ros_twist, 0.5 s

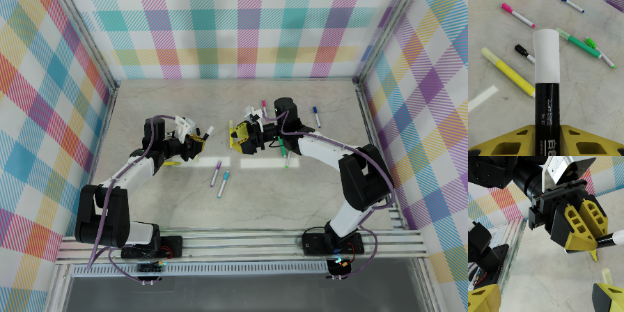R 290 20 220, -12 98 -17, 93 5 -37, 56. L 327 138 155, 45 -77 -44, -76 -60 27, 14. Camera -188 32 982, 48 -1 -88, -2 -100 0

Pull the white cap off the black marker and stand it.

right_twist: {linear: {x: 0.062, y: 0.066, z: -0.051}, angular: {x: 0.13, y: -0.08, z: 0.17}}
right_gripper: {position: 0.055}
left_twist: {linear: {x: -0.064, y: 0.017, z: 0.012}, angular: {x: -0.05, y: -0.39, z: -0.23}}
left_gripper: {position: 0.000}
